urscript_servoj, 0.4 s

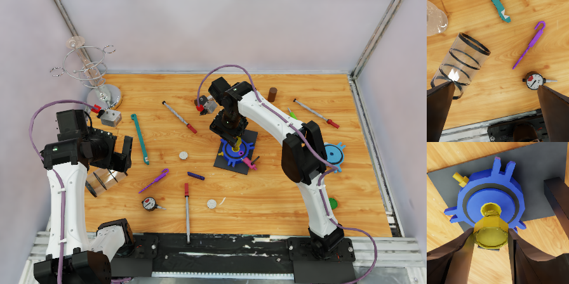R joints 38 127 115 -69 -3 -22, 351 -41 94, 8 14 -99, 86 -50 0, 38. L joints 14 57 62 -63 16 25, 218 325 204, 55 -15 -82, -26 -97 1, 93. Camera -163 7 962, 50 3 -86, 2 -100 -2
servoj([0.6546, 2.2193, 2.0133, -1.1996, -0.0492, -0.3926]) # right
rq_move(152) # right
servoj([0.2508, 0.9961, 1.0820, -1.1049, 0.2828, 0.4403]) # left
rq_move(0) # left

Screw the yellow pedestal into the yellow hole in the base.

servoj([0.6534, 2.2080, 1.9615, -1.1620, -0.0543, -0.3925]) # right
rq_move(255) # right
